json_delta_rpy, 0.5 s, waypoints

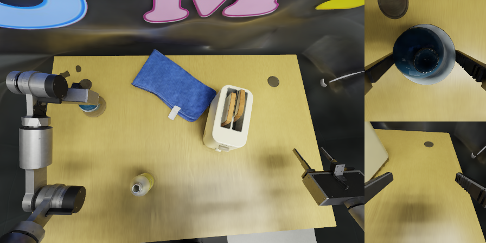R 313 -410 162, 79 -2 -61, 0 -100 3, 92. L 560 399 59, 21 -2 -98, -9 -100 0, 83. Camera 303 73 731, 23 -7 -97, -5 -100 6

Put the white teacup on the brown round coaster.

{"right": {"position": {"x": -0.2, "y": 0.0, "z": -0.2}}, "left": {"position": {"x": 2.6, "y": 1.5, "z": -4.6}, "rotation": {"roll": 0.0, "pitch": -0.3, "yaw": 0.0}, "grip": 1.00}}
